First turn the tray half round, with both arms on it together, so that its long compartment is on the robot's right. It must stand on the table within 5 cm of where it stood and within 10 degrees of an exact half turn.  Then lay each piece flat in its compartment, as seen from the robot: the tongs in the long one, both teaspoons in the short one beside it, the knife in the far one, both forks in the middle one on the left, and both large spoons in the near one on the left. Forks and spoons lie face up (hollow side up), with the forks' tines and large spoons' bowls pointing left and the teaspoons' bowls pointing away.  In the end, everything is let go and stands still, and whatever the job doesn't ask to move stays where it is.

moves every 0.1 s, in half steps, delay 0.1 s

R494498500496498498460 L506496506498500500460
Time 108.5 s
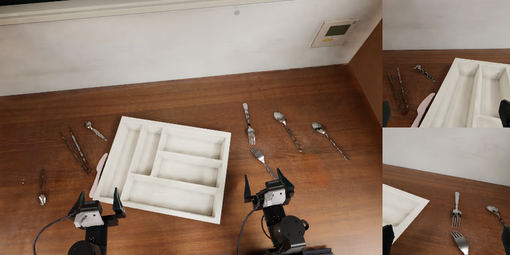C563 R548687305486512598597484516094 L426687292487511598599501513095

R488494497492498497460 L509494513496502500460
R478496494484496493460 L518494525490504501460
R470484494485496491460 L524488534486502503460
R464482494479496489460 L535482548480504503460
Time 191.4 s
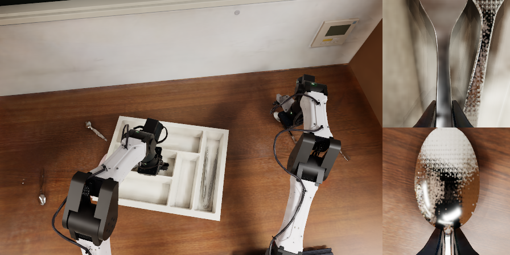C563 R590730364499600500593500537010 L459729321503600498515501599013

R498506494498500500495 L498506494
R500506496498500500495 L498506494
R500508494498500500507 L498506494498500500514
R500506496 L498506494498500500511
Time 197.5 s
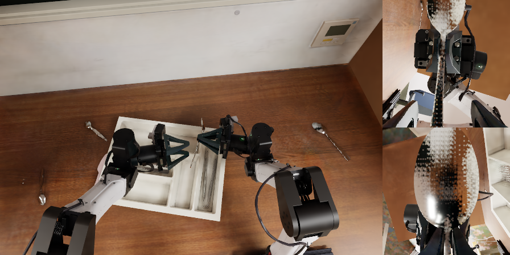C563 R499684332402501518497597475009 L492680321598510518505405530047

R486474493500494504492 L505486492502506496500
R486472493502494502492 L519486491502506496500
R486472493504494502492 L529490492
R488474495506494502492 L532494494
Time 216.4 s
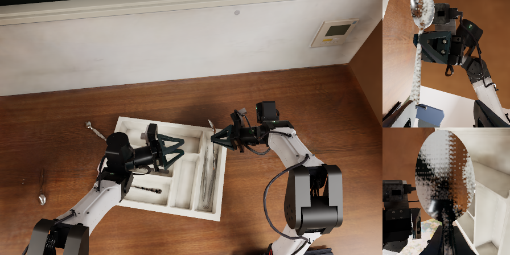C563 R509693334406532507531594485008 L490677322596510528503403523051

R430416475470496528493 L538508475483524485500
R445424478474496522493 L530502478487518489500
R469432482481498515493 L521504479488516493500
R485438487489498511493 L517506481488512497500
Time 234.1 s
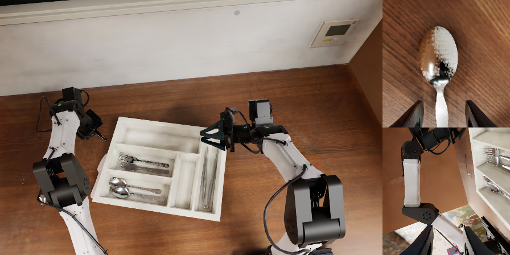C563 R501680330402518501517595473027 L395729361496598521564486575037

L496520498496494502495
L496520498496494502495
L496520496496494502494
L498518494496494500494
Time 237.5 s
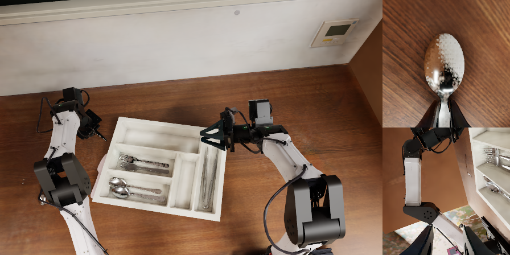C563 R501680330402518501517595473027 L394730362494598520562488578010

L502418502508502501491
L502390500514502503491
L502386502516502503491
L510360503520502497491
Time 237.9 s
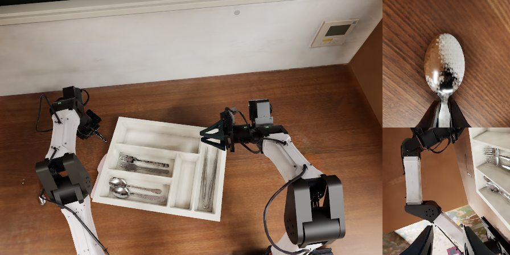C563 R501680330402518501517595473027 L394729360495599516562490578010

L516336499526502494491
L509340509528502496491
L501354514530502502491
L514362501531502492491
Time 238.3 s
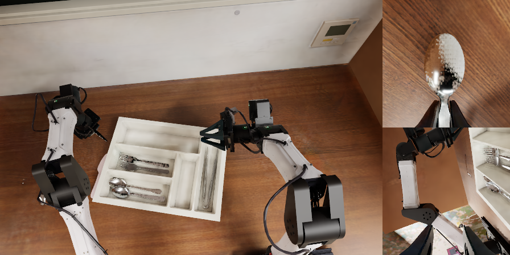C563 R501680330402518501517595473027 L397723358501598517562486577010

L531362482531502482491
L546352477538504475491
L533358490537502483491
L541360489540504479491
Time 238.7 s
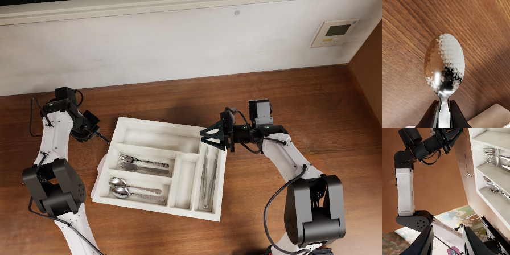C563 R501680330402518501517595473027 L403717353511597522560476576010

L551374481540504473491
L564378468539506465491
L570374469543506459491
L576370473545506457491
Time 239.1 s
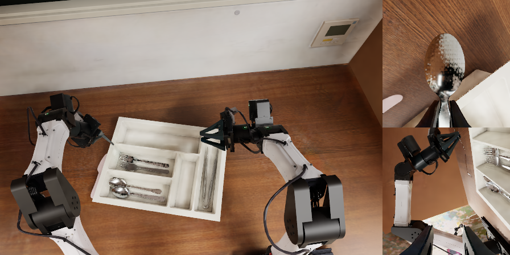C563 R501680330402518501517595473027 L411712348527591531556459572010

R492498493 L580374471545506455491
R487496489 L584378470545508453491
R473492480500498502500 L584382468543508453491
R464486475498496504500 L584384468541508451491
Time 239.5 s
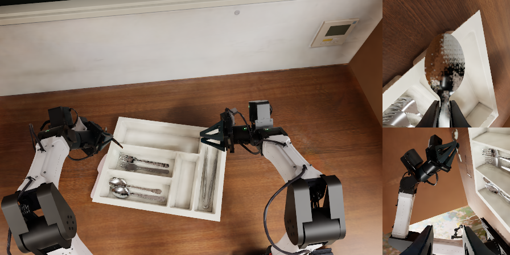C563 R501681330401517502516595475027 L423706343547577543545437563010

R454486467494494504521 L586384468541508451491
R452488467490496503521 L591386466539510451491
R454490467490496503510 L593388462537512450491
R454490469486498501500 L597392461535512450491
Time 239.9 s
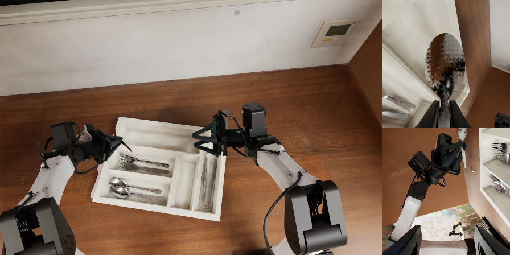C563 R495679326401513499513597480047 L434701338563555554528418551010

R454492471486498501500 L599396459532514450491
R454492473490498501500 L597402455526514450491
R454492475490498501500 L591408454519512453491
R453494477490498501500 L585416454513512455491
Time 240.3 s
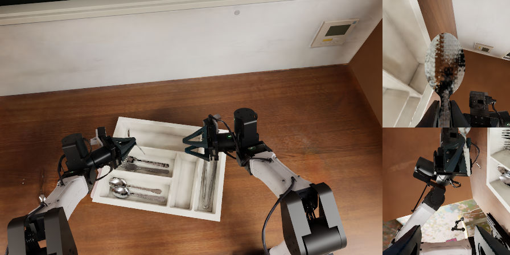C563 R488678321401510495511597478047 L448694335575528560510406532010

R451494479492500501500 L581420457511512457491
R451496479492500501500 L579428461509510459491
R459500485490502499500 L579446465501510460491
R468504494490502499500 L568462473494506464491
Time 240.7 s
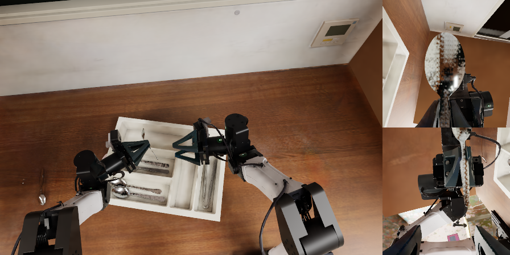C563 R481676317401508492509597479047 L462686328582504556493402517010

R476506498492504499500 L551462485496502472491
R484508501494504498500 L524462500497498482491
R488514503492504495500 L508462507501494490491
R490512503494504498500 L500458506506494494491
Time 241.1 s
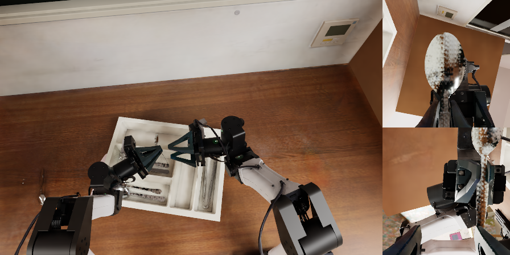C563 R478675316401507491509597477047 L470686325585496553481405523010

R490510503 L500456504512496497491
R476510498 L502456504514496499491
R466512496 L502458504514496499491
R464514496 L502460502514498499491
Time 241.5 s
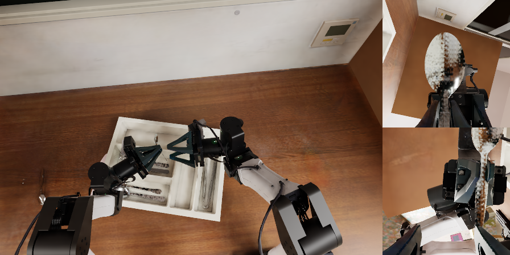C563 R477675315401507491508597477047 L470686325584496555479405525010

R474516502496504498500 L500460502512498499491
R474518500494502496500 L500464502512498499491
R472522500492502495500 L500466502510498499491
R470522498492502495500 L500472502508500499491
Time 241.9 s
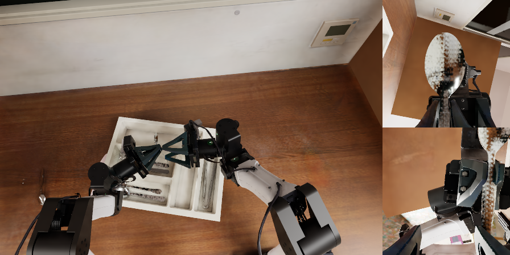C563 R474673315400506492507597479047 L470685325583495555479405523010

R468526496492500495500 L500474502508500501491
R472532494490500493500 L500480504
R470534492490500493500 L502484502
R469536490490500493500 L502488502
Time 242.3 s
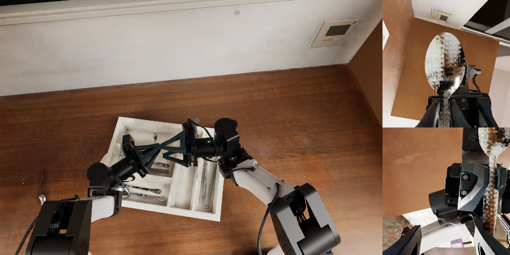C563 R473672315400505493506598480047 L470683325583494555479404521010

R471538490490498493500 L504490502
R475540488488496493500 L504490502
R477540488488496493460 L504492502
R479542489488496493460 L504492502
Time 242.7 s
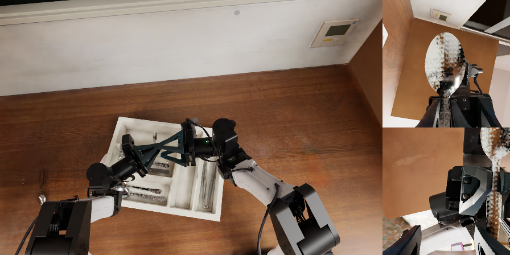C563 R471671315400505494506598480036 L470681325583493555479404519010

R483538491490498493475 L500506502
R488534495492498495495 L496524502492498499491
R490528497492500495500 L496524502492498499491
R492528497492500495500 L498522502492498499491
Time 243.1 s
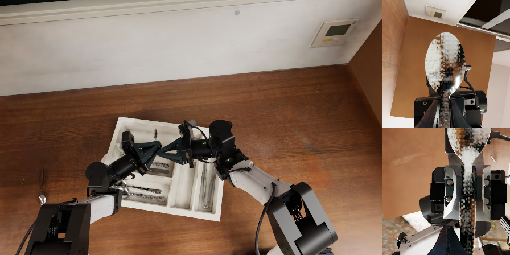C563 R470673314400506493507597478000 L470678325584491554479403516010

R492526497494500496500 L496522502492498499491
R492524495494500496500 L496520500494498500491
R494522496494498496500 L496514500
R494518494 L498510498
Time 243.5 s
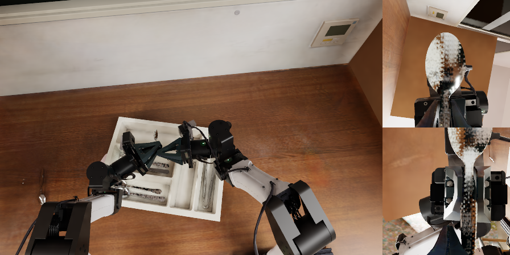C563 R469674315400507494508597477000 L470680326584492554479404518010

R496512496 L498508500
R498508496 L498502500
R500506498
R500504498
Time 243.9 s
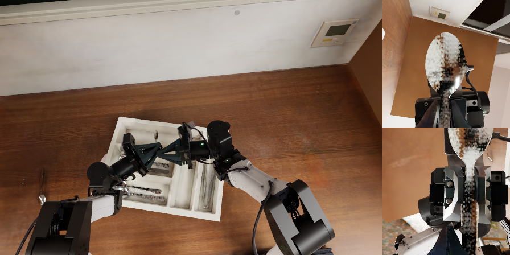C563 R469676314401507493509597475000 L470681325584493554479404519010

R500504498
hold
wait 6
R500502500500500500540
R500502500500500500540
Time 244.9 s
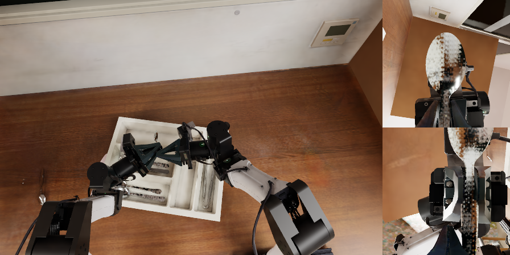C563 R469676314401507493509597476008 L470682325583493555479404519010

R502506500500500500533 L498492504
R504518498496502498510 L498484504
R504522498494502496506 L500484504
R504526498492500495500 L500484504
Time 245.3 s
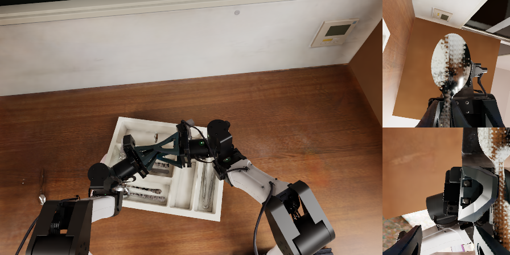C563 R468673315400506493507598480046 L470683325583494555480404520011

R504526496492500495500 L500486504
R504526496492500495500 L500486504
R522524498492500495500 L500486504
R536524500492500495500 L500486504
R542524501492500495500 L500486504
R546524497492500495500 L498486506
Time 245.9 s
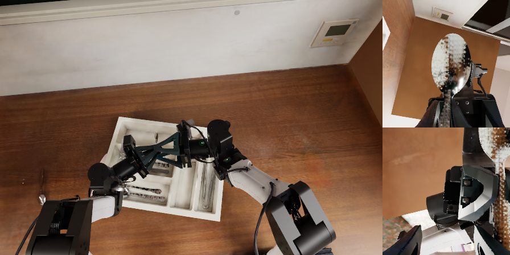C563 R469673315400506493507598479046 L470683325583494555479404521011

R546522497492498495500 L498488504
R542522495494498498500 L500490502
R540522495494498498500 L500492502
R540522497492498497500 L498494502
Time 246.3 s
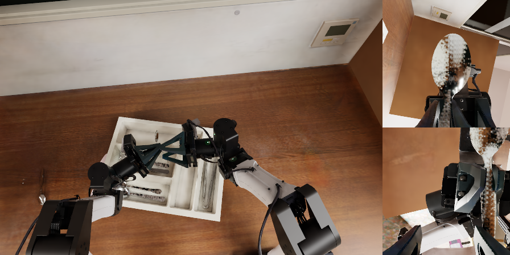C563 R473672315400506493508598480046 L471682325584494554479405522011

R540522499490500497500 L498494502
R540524499488500495500 L498496500
R536524498488500495500 L496496500
R530522498490500497500 L496496500
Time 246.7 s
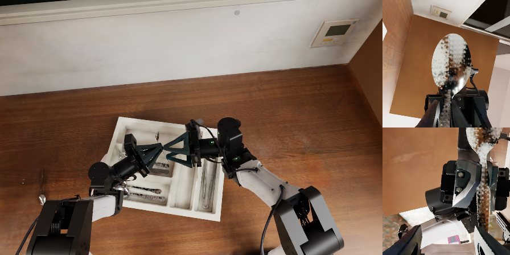C563 R476672315401507492508598481046 L471682325584493554479405521011

R526522500490500497500 L498496500
R524522500490502497500 L498498500
R520512501 L500510498
R515470509510502507500 L507566488480506505490
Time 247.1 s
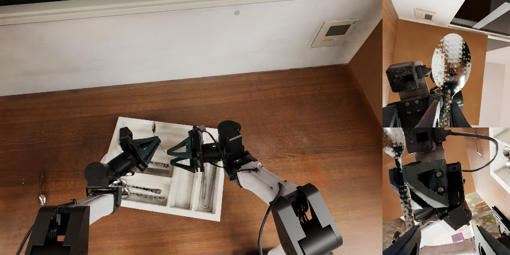C563 R477680313401511491513595471048 L470672327582486556477403509011

R513460511512502507500 L509578487476508504490
R510466507508500505500 L509572487480508505490
R506468504508500505500 L507554486486508505490
R502472502508500505500 L507530488494506504490
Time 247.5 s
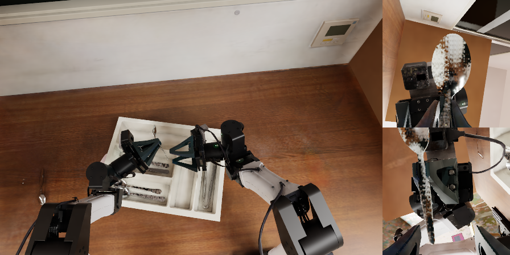C563 R479679314401509492511595473048 L470678327582490557477404517011

R500478504 L505512490
R498486506 L502506496
R498490506
R500494504
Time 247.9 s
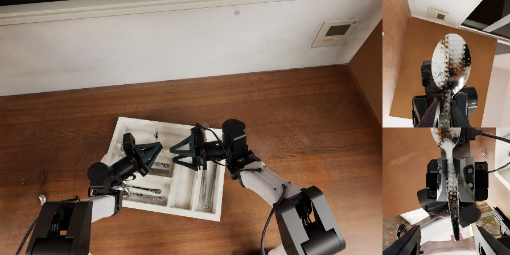C563 R479676314401508492510596475048 L471681325583492555479404519011

hold
hold
hold
R504508506504500502500
R507518513510500503500
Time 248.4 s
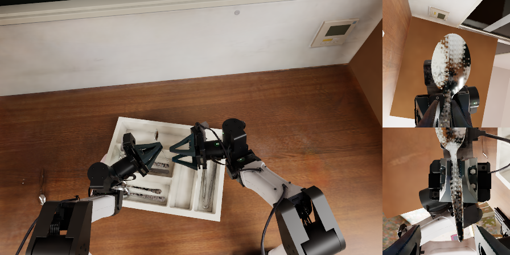C563 R479676314401507492509597476048 L471681325583492555479404519011

R493526508508500503500
R476534500506498500500
R476540496
R482540497492500495500
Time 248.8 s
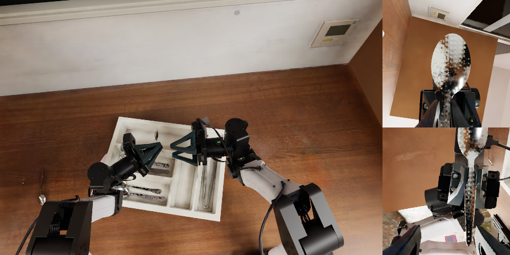C563 R479674316400504493505599485048 L471681325583492555479404519011

R486534497494502496500
R488534497492502495500
R474534494492502495500
R464536492492502495500
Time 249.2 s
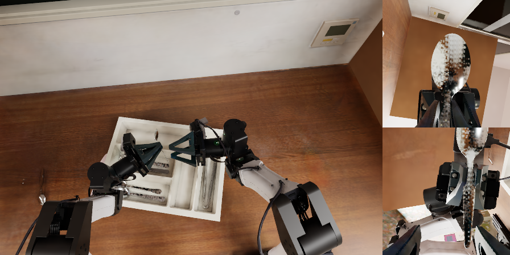C563 R478674316400504492505599486048 L471681325583492555479404519011

R464532492490502495500
R474528498490504495500
R478526500492504495500
R478524500494504496500
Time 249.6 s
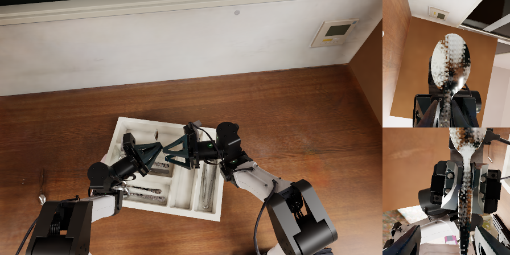C563 R474676314400504492506599485048 L471681325583492555479404519011

R476522500494502498500
R476520500494502498500
R478520500494502498500
R478516502494504498500
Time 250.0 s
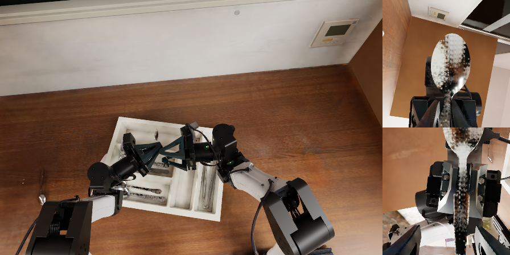C563 R471677313400505491506599485048 L471681325583492555479404519011

R484514505
R488514505496504498500
R492514505496502498460
R492514505496502498460
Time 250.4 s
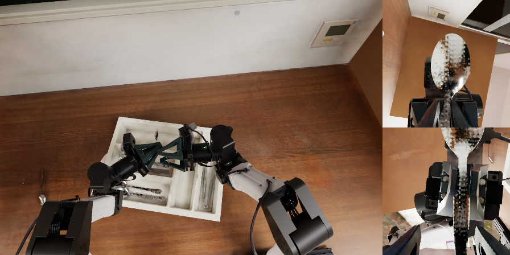C563 R470677313400504492506599484037 L471681325583492555479404519011

R492514503496502498474
R492504503500502498490 L502506496
R492504503500502498491 L502506496
R492504503500502498491 L502506496
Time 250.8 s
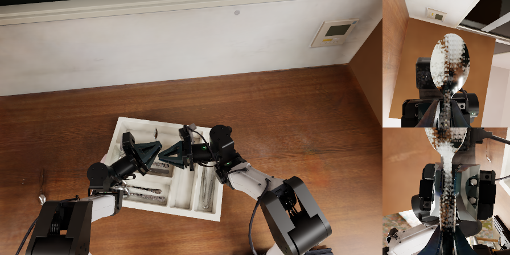C563 R470678313400505492506598482010 L470680326583491555478404517011

R494504504 L502506496
R496502502 L500504498
L502504498
L502502498
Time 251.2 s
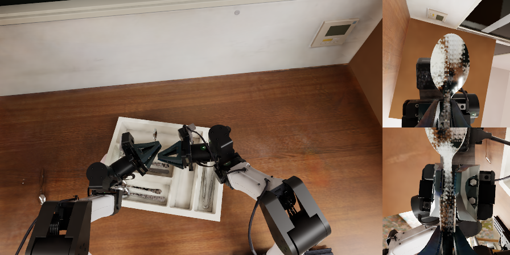C563 R469679313400506493507598481009 L470680326583492556478404518011

hold
L502502496
L502502496
L502500498
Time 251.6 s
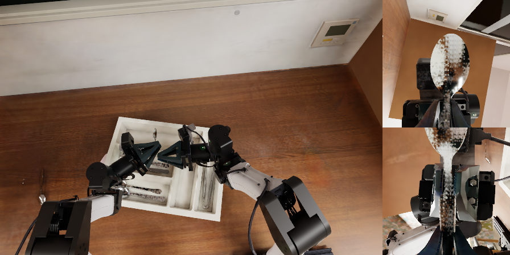C563 R469679314400506493507598481009 L470680326583492556478404518011

L502500498
hold
L502500498
L502500498
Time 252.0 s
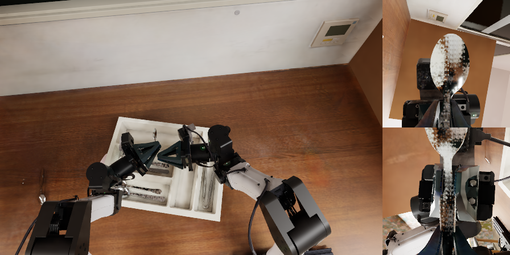C563 R469679314400506493507598482009 L469681326582492556478404518011

hold
L502500498
L502500498500502500520
L502498498500502500520
R514500501 L483500487500502500515
R530502500 L459500481
R539512493498498494491 L436504474501494508500
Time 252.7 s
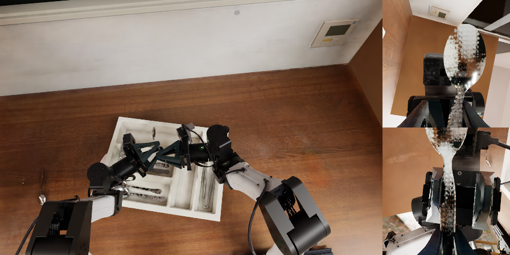C563 R468678314400506494507598484009 L470681324584493554479404519029

R545518487499500490491 L420508472499490516500
R545516481505500484491 L413496476506488524500
R538514473507500478491 L413482480518488531500
R532516476514502477491 L415482482523488538500
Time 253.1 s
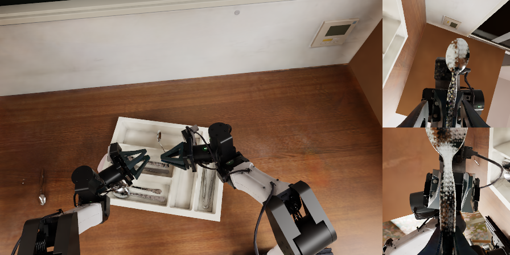C563 R472683313401516494517596479009 L458687320581504558483406530030

R527510486520504475491 L417484486525490542500
R523506490522504475491 L418478492531492546500
R518500495524506476491 L418466504536494553500
R515500493522504475491 L413462510538496559500
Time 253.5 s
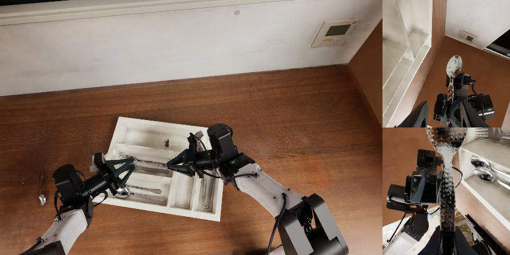C563 R476688309406533497533592480009 L446692314577520560493408539030

R513504491518504473491 L407464512538498563500
R513506491518506473491 L399470515535500569509
R513506493516506473491 L393478515531500574509
R513506493514506471491 L389490516525502578500
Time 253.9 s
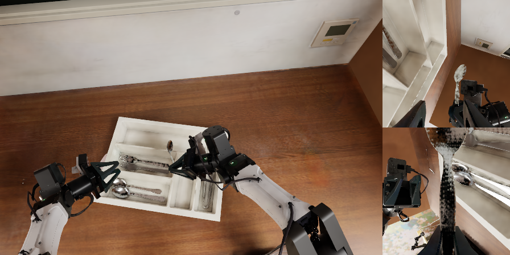C563 R478691307413549501549586486009 L435692311572535560511409539036

R512506495512508471491 L387504514515502577500
R512506495512508471491 L387510512507504577500
R514506495512510473491 L387512508501506574500
R514508495510510473491 L385514506495508572500
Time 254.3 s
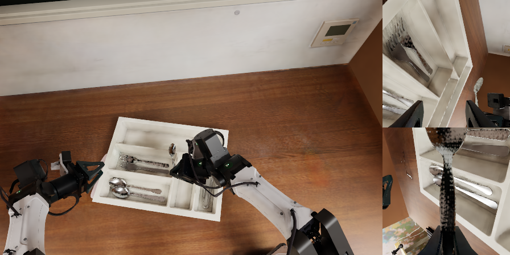C563 R479694305423564505563577489009 L422693311560554559538416539038

R516508495510510471491 L384516502489508569500
R514508495508512470491 L382516498485510567500
R514508497510512471491 L382516496483512565500
R516512497508512470491 L378516494482514563500
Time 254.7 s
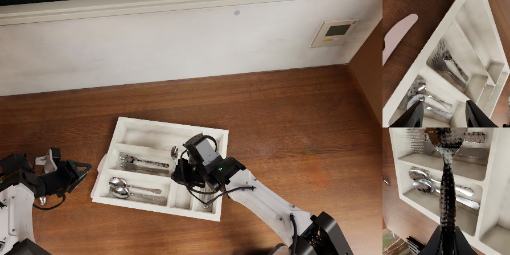C563 R480697303436576510576565492009 L409696310546573550561433542038

R516516497506514468491 L378518492478516561500
R518520497506516468491 L376516489476516558500
R516526497504516468491 L375516487474518556500
R520534495502518466491 L373516485472520552500
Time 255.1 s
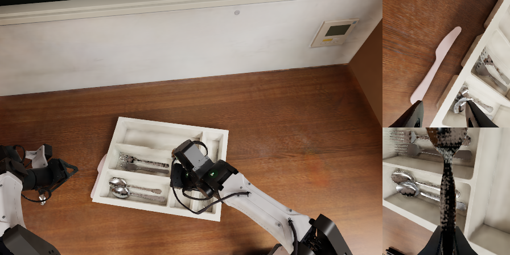C563 R481698301450585517585552494009 L395700309531588536579455542038

R518536497502518466491 L373516483470522550500
R518534497502520466491 L373518483471522546500
R520534497504520466491 L375516481473522542500
R518526501502518476491 L403506485482516533500
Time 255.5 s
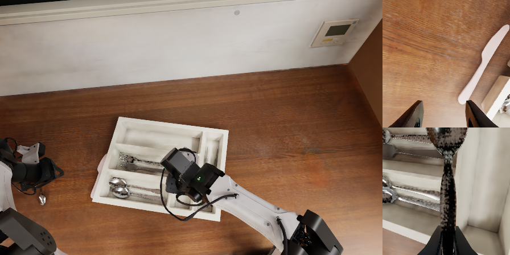C563 R482702300467592521593535494009 L381705307518597519590476536038

R518524501502518478491 L409504484484514529500
R518524501501518480491 L415502486484514525500
R514526497501516480491 L413506488484512523500
R516522497499514486491 L429504487489508519500
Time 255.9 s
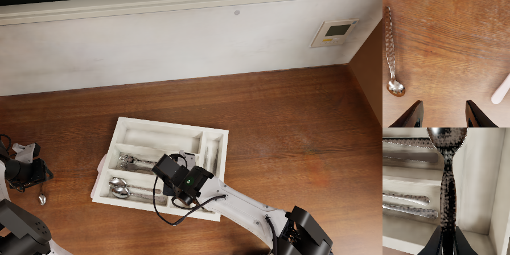C563 R483705299479594525597524492009 L371707305510599509595488529038

R514520499499514488491 L437502490491506517500
R514518499497514488491 L440498492491506515500
R512520497497514488491 L442500492493504516500
R512520497497512490491 L447504490493504514500
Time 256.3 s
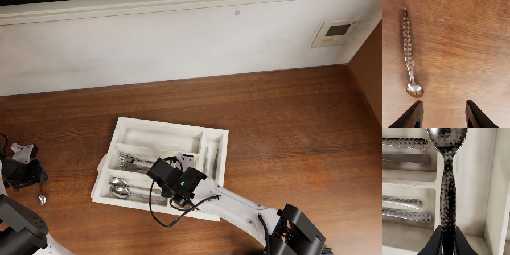C563 R483707299485595527598518490009 L366709305507600504597493524038

R514518497497512492491 L449502490493502514500
R514518497497512492491 L446500494495502514500
R512518495497512490491 L448498492495502514500
R512520495497512490491 L450498493495500512500
